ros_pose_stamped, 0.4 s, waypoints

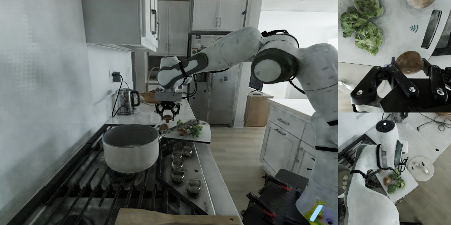R 713 100 88, 8 -9 -99, 76 65 0, 57. Camera 51 754 421, 67 -68 -30, -70 -71 2
pose: {position: {x: 0.7127, y: 0.1004, z: 0.0877}, orientation: {x: 0.418, y: 0.906, z: -0.023, w: 0.053}}
gripper: {position: 0.0570}

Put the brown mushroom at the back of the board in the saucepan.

pose: {position: {x: 0.6913, y: 0.1498, z: 0.1677}, orientation: {x: 0.331, y: 0.942, z: -0.017, w: 0.046}}
gripper: {position: 0.0575}
